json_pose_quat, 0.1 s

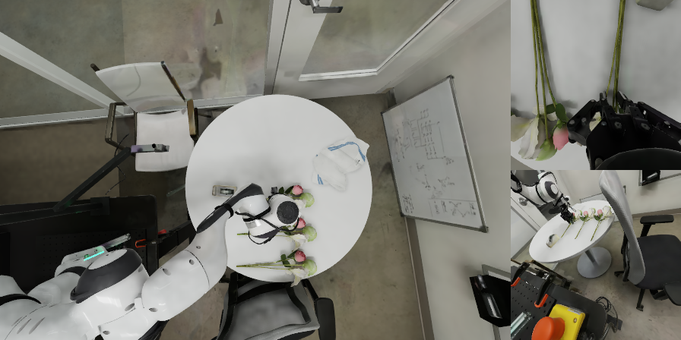R 700 208 22, -3 3 -100, -2 100 3, 32. Camera 622 292 961, 0 7 -100, 100 -8 0
{"arm": {"position": [0.700, 0.208, 0.022], "rotation": [0.016, 0.010, -1.000, -0.014], "gripper": 0.032}}

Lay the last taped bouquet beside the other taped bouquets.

{"arm": {"position": [0.705, 0.206, 0.019], "rotation": [0.004, 0.006, -1.000, 0.000], "gripper": 0.000}}
